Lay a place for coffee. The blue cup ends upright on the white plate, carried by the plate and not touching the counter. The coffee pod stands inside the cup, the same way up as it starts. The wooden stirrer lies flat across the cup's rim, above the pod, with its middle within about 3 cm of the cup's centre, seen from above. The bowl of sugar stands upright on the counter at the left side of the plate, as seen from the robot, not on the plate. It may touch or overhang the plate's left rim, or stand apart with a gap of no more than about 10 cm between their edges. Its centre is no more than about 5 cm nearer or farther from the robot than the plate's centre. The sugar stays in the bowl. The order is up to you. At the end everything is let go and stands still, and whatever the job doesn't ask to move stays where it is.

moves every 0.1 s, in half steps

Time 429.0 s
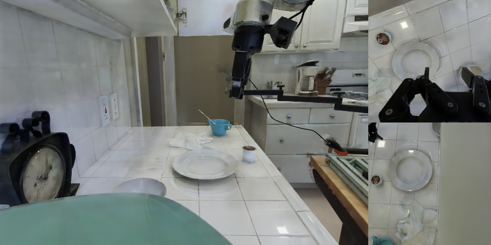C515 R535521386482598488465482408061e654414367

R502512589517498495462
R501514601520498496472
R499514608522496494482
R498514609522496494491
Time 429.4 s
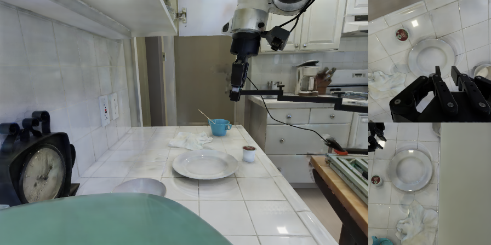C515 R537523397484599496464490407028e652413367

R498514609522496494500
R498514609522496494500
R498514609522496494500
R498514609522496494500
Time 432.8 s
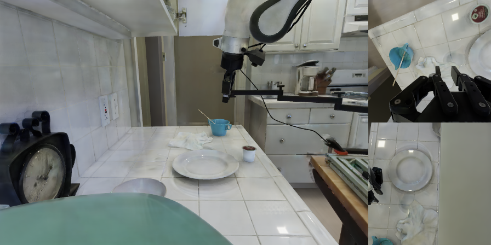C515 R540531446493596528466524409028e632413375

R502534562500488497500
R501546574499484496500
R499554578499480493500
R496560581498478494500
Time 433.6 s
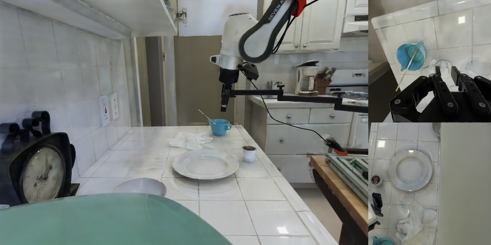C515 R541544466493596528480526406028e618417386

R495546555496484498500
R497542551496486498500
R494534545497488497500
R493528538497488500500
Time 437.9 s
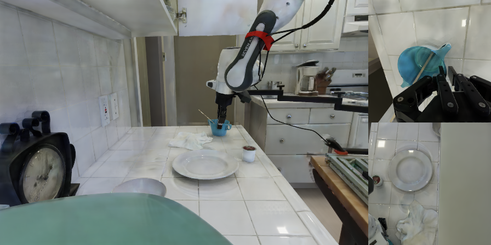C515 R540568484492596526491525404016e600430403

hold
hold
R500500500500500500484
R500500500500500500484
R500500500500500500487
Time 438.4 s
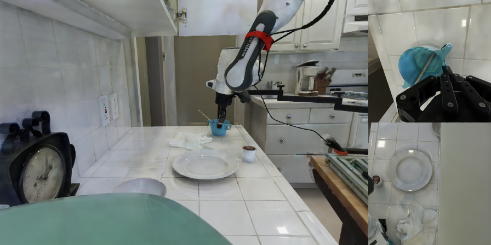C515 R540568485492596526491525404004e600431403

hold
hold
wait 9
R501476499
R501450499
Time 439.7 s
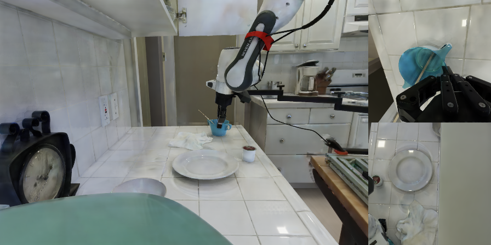C515 R540568485492596526491525404004e600431403

R501432489499494499496
R500418476499490499496
R502418448499478499496
R506424422499468499496
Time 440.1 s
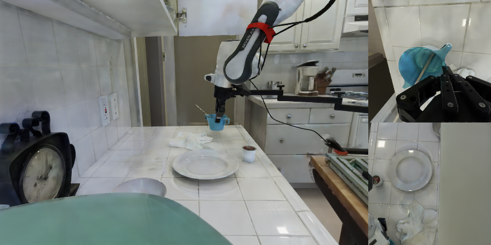C515 R538561484490596526496526404004e603428401

R513442421499470499496
R517450410497468497496
R517454405499466499496
R516456409499468499496
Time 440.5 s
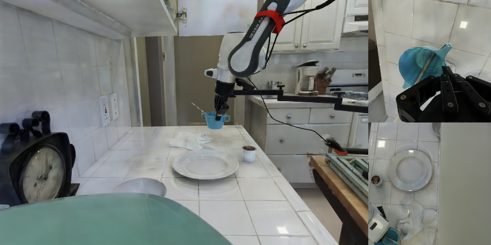C515 R536556472486596523515525404004e609422395

R513460403497462500496
R510464400500458500496
R512470423500468500496
R512476423501464501496
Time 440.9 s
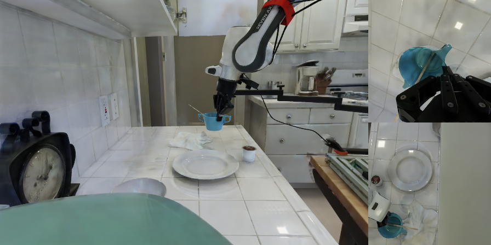C515 R535553459483597519534524409004e614419390

R508478421503458503496
R504484411503452503496
R502486402503450503496
R506484428503464503496
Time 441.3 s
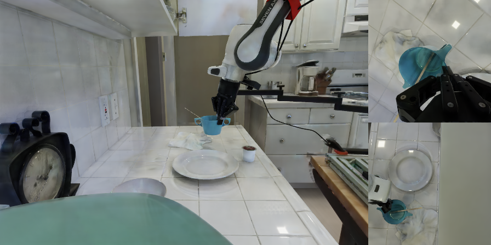C515 R534554448479597514552523418004e616417386

R506484428503464503496
R503486422504460502496
R502486439505468503496
R499488432504466504496
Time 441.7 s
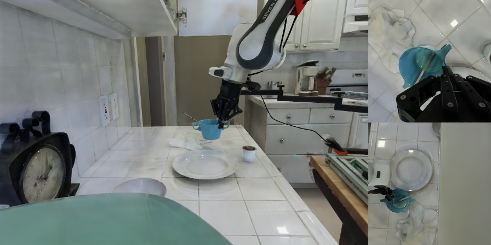C515 R533555437477597509568523431004e617416383

R498488425504460504496
R495492413503454503496
R492494403503454503496
R494490420503464503496
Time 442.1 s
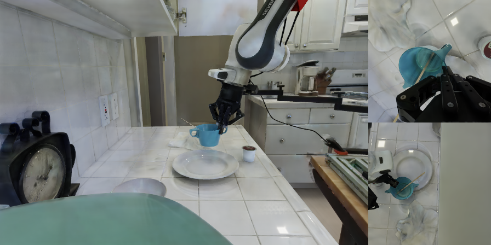C515 R531556427475597503580523445004e617416381

R494492420504464504496
R493494423505464503496
R495496427505466503496
R494496433503470503496
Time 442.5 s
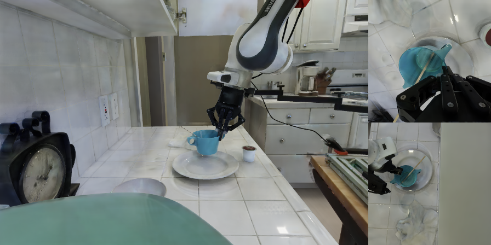C515 R528558414474597498590523463004e616416378

R495494443503472503496
R494494454503476503496
R495494461503480503496
R498494470503486503496
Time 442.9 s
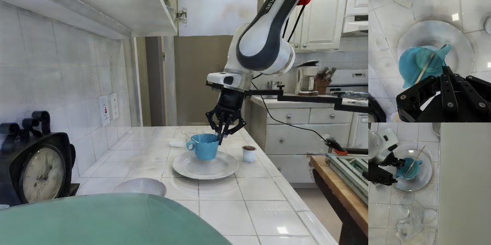C515 R527559407474596495594524475004e615416377

R500500479503490503496
R501504483501492501496
R501508486501494501496
R499510487
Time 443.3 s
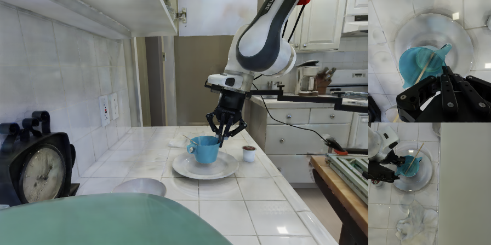C515 R527560405474596494595524479004e615416377

R497512487504496502496
R496510490
R496504493
R498500494
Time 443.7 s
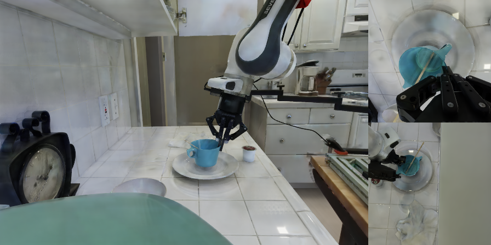C515 R527562403475597494595524480004e613417378

R497496497
R497494497
R497492497
R499494499
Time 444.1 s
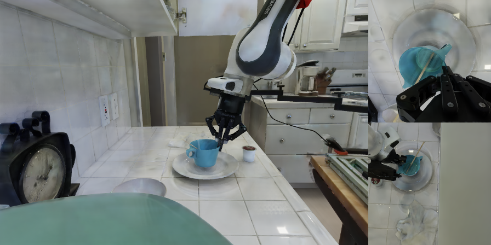C515 R526562403474596494595524481004e613417377

R501494499
R504496502
R504496502
R504496502
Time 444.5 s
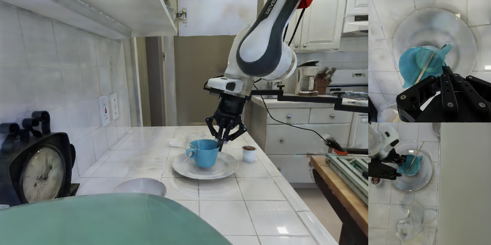C515 R526562403474596495595525482004e613417377

R504494502
R503494500
R501494499
R501496499
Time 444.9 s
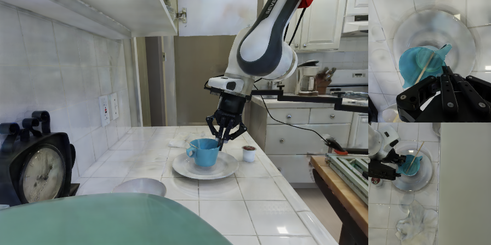C515 R526562403474596495595525481004e613417377

hold
hold
hold
hold
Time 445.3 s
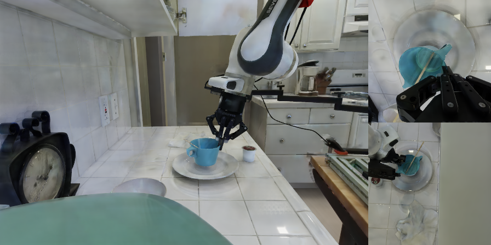C515 R526562403474596495595525481004e613416377

hold
R499510499
R499520499
R499526499
R497530500
R494530502
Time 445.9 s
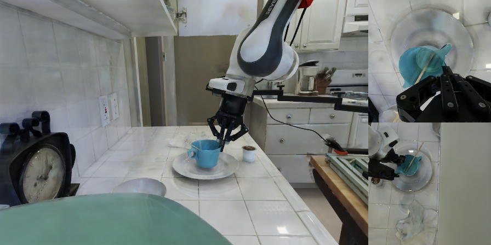C515 R527563403474596495595524479004e613417377

R493530504
R491524502
R489520502501494501496
R489516502501494501522
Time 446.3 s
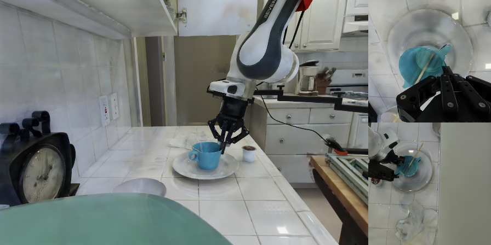C515 R528565403474597495595524478004e612417378

R487514503501494501522
R487512503501494501520
R487512503501494501511
R487512503
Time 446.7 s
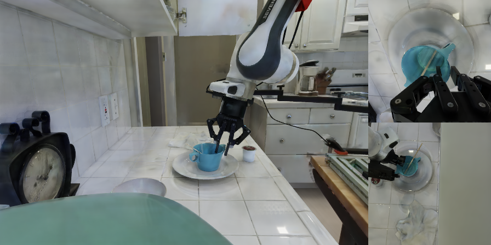C515 R527565402474596495595525480026e611417378

R490512504
R494508505
R497504505
hold
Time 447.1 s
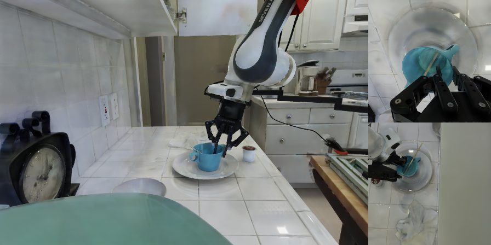C515 R526567403474596494595524481026e609418379

hold
R501496499
R503498497
R510474499
R517450501
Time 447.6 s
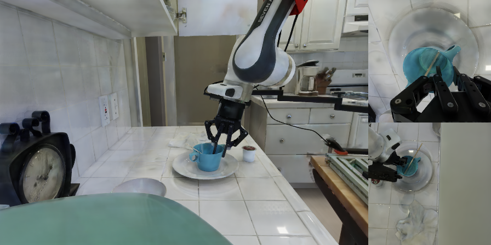C515 R526566403474596495595525481026e610418379

R517430501497502500500
R520416498494504500500
R507416493482510500500
R494422487470516500500
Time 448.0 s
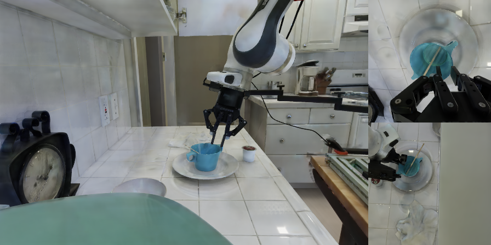C515 R524558403472596492594526480026e615416376

R480438480459522502506
R465452478454524503506
R459470478452524503500
R456482477450522504500
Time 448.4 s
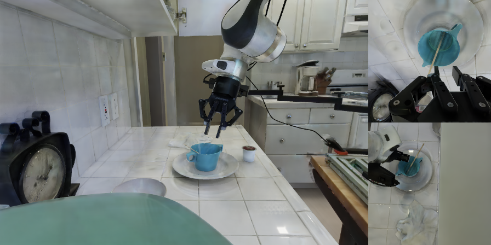C515 R519549400467591474590522461032e618415376

R455492479450522504500
R455500479450522504500
R453502480453520504500
R457500482457516503500
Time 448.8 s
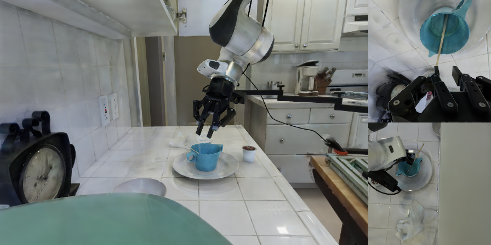C515 R513549396460582458583514446032e614417380

R461498483464514502500
R468496485470510502500
R475494487474508501500
R481494487477508501500
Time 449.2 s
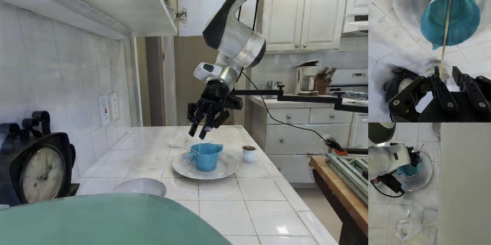C515 R508548394456575450580507440032e610418383

R484494490480506502500
R486494491482506500500
R486494491482506500500
R491494492484504500500
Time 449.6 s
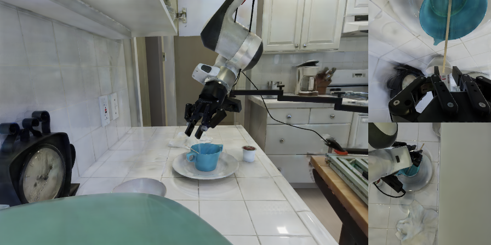C515 R505547392453570447577504436032e609419384

R496498496489502499500
R501498499493500498500
R504498499493500498500
R504498499493500498500
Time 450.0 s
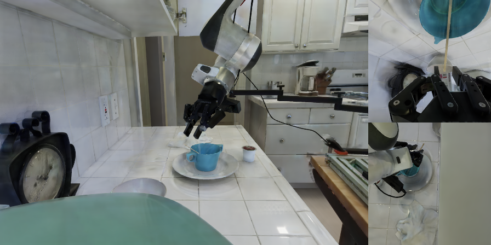C515 R505547392452569446577503436032e608419385

R504498499493500498500
hold
hold
hold
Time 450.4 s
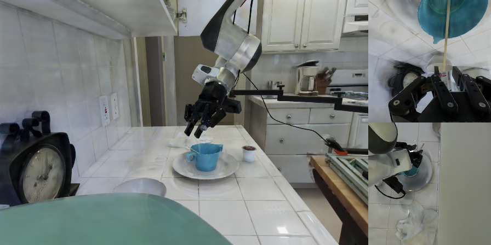C515 R505547392452568444577501436032e608420385

hold
R499500496
R500500497
hold
hold
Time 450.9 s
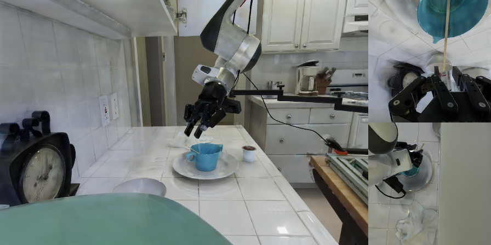C515 R505547392453568444577500436032e608420385

hold
hold
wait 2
R495514488503498500500
R487526477
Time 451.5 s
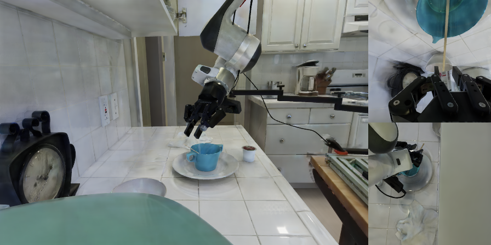C515 R505547391453568443577500436032e608420385

R482536471503496500500
R478540472
R476536479503498503500
R477530483
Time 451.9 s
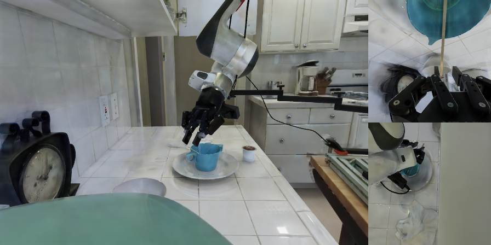C515 R503551386456568442578498438032e604421385

R481524490
R483518493504498504500
R486512496504500504488
R489508499505500506488
